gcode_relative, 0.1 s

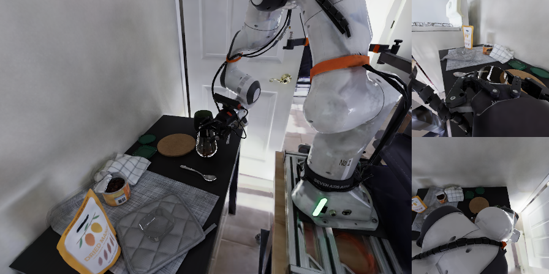R 417 -158 94, 48 82 -31, 86 -51 0, 76. Camera 182 498 547, 27 -80 -54, -95 -30 -3

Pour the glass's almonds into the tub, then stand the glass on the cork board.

G91 G1 X0.8 Y8.7 Z13.5 A-2.5 B0.1 C1.0 S36.4
